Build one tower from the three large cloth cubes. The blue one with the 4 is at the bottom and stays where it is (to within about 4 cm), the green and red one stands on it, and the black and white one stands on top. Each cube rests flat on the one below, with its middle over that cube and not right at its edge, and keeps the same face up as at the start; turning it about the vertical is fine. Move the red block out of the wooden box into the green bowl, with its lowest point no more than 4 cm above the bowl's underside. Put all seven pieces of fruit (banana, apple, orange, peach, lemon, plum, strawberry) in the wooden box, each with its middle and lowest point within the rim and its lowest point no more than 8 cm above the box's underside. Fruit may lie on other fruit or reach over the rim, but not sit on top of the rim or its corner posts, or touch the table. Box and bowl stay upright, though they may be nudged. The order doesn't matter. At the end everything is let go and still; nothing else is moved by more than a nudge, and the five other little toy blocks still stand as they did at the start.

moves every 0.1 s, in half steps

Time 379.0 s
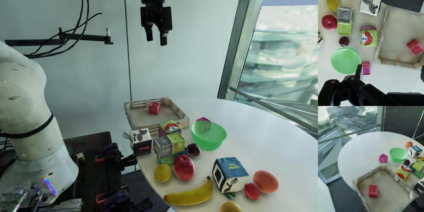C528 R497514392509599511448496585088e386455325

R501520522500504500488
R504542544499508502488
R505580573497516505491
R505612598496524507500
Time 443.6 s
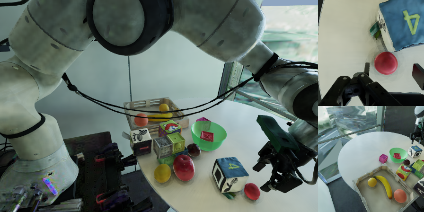C528 R579601327469595506521500598068e487495333

R520518491502494500500
R516514490501494498500
R514516490502494500500
R510520491502494500500
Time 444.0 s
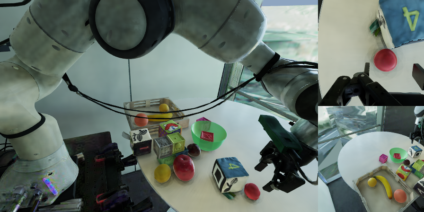C528 R580600327469595506520500598068e487496333

R508522492
R506518492
R505510495
R505502497
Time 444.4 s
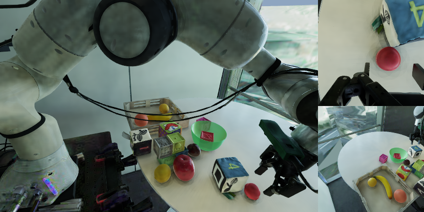C528 R581603326468595506518500598068e488499332

R504496501
R500494502
R499496502
R497498503
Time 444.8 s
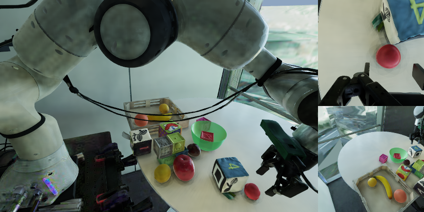C528 R581603326469595506518500598068e489499332

R495498503
R495498503
R497498503
R497498503
R497498503
R497518507
R498536509
R493552514
R490566517
R491566514
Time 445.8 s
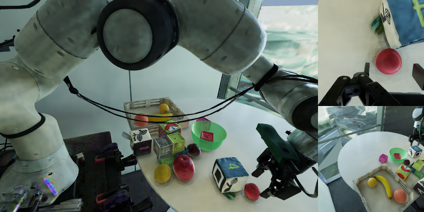C528 R579609327467594506517500598068e489501332

R493558512
R496548507
R499540504
R496526501
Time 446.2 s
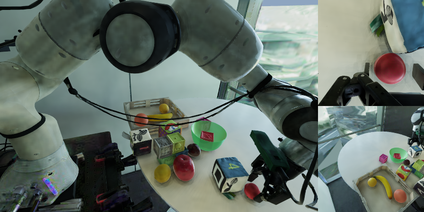C528 R578615328467594506517500599068e490502333

R493516497
R495508497499502496460
R497504497499502496460
R500500498499502494460
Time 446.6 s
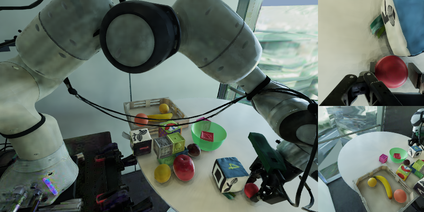C528 R577616328467594506517500599050e490502333

R500500498499502494460
R500500498499502494460
R500500498499502496460
R498500499499502496460
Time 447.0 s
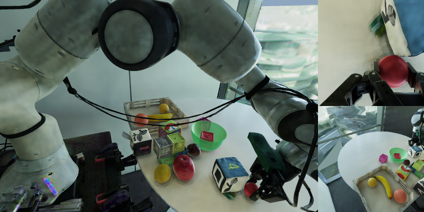C528 R577616328468595506517500599043e489501333

R498500499500502498460
hold
hold
hold
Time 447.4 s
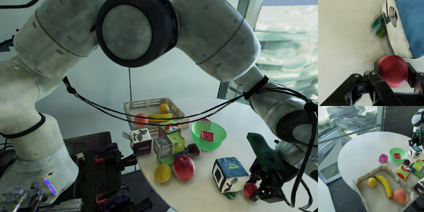C528 R576616327469595505517500598043e489499333

hold
R504478501
R508454500
R519410504
R528372506500504500490
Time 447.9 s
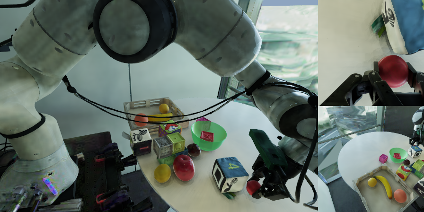C528 R577613327470595505518500598043e488498333

R524356523500508500490
R517358537500510498490
R489390573500514498490
R464422601500518498490
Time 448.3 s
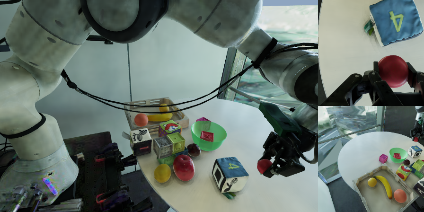C528 R581590332474596506524501597043e483489335

R432454629499522496490
R409472645499526494490
R394478649498528492490
R383478649498530490490
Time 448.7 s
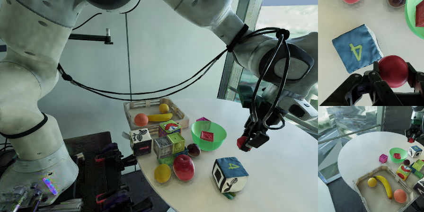C528 R573587350477597507534501594043e476478342

R380474646497534488490
R380472644497534486490
R382470643497536486490
R384470643497536486490
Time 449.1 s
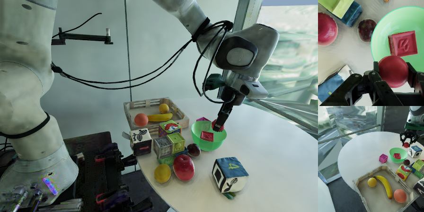C528 R556584375485599507552502586043e460465349

R388470644497536486490
R392472643495534487490
R397472644495534489490
R400474643493532489490
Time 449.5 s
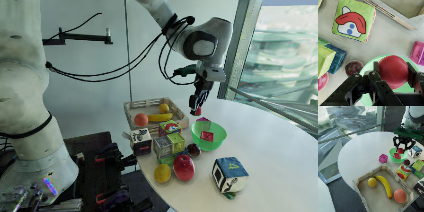C528 R539581398492599507567500575043e447458353

R408484639491530490490
R413494636489526490490
R435528616489522490490
R456560599492520492490
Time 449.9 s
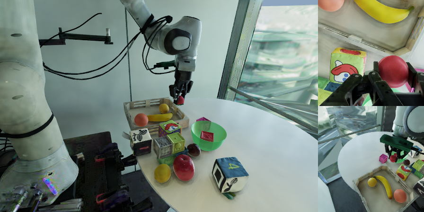C528 R524581418497600504577500564043e442457357

R481604568492518494490
R498638550492516494490
R510642533493512496490
R516634525495506497490
